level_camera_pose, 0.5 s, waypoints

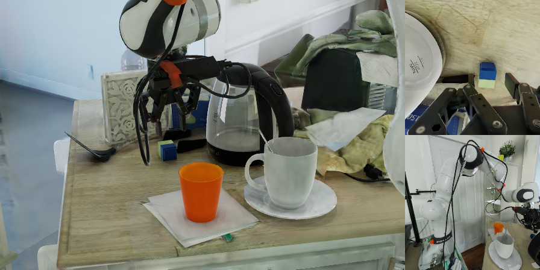R -67 418 1060, 5 99 15, -91 10 -39, 50. Camera 498, 0 38 93, 100 0 0
R483605515505599515409510461050

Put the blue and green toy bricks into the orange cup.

R481607520506599511406509466050
